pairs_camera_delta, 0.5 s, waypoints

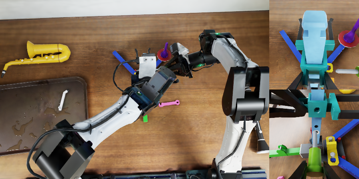R 123 -77 851, -90 25 35, -3 -86 51, 20. L 36 -66 812, -5 -53 85, 100 -7 2, 22. Camera 890, 0 -36 -93

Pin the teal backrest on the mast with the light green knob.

R: position x=-6 y=+7 z=+10 rotation rx=-0.4 ry=-0.1 rz=-0.4 grip=-13 | L: position x=-4 y=+18 z=+25 rotation rx=+1.3 ry=-0.7 rz=-0.8 grip=-12
